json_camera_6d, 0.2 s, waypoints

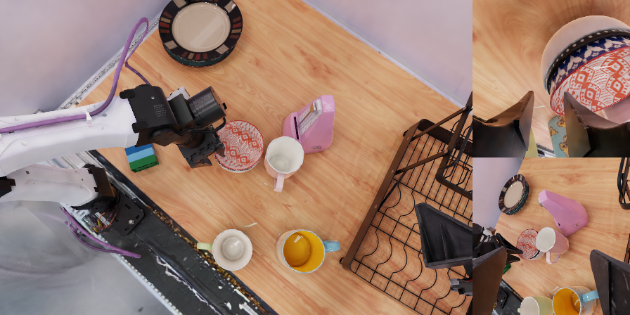R 270 80 397, 0 -85 53, 80 32 51, 86. L -50 -6 698, 23 11 97, 83 -53 -14, 32. Camera 763, 0 -25 -97
{"right": {"position": [0.270, 0.080, 0.397], "rotation": [0.601, -0.425, -0.677, 0.799, 0.317, 0.510], "gripper": 0.086}, "left": {"position": [-0.050, -0.006, 0.698], "rotation": [-0.500, -0.839, 0.216, 0.834, -0.533, -0.143], "gripper": 0.032}}

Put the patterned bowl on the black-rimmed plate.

{"right": {"position": [0.269, 0.080, 0.396], "rotation": [0.600, -0.425, -0.677, 0.800, 0.316, 0.510], "gripper": 0.086}, "left": {"position": [-0.043, -0.008, 0.696], "rotation": [-0.500, -0.835, 0.230, 0.833, -0.536, -0.136], "gripper": 0.032}}
